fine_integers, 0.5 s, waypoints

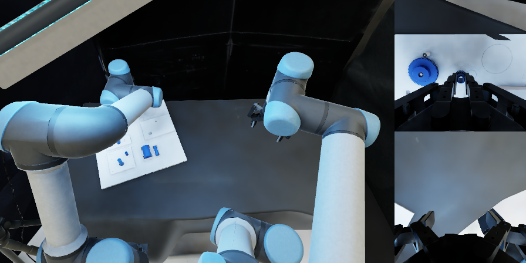R 335 -253 313, 1 1 -100, -66 -75 -1, 85. L 651 260 59, 0 1 -100, 28 -96 -1, 14. Camera -81 5 982, 54 -4 -84, -7 -100 0
33545,-25349,31344,-29281,11115,-161,8489,65110,25980,5938,-31028,-4463,-1,1415

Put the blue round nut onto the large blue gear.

33542,-25347,31339,-29281,11115,-160,8498,66384,33545,6347,-30882,-4313,-1408,0
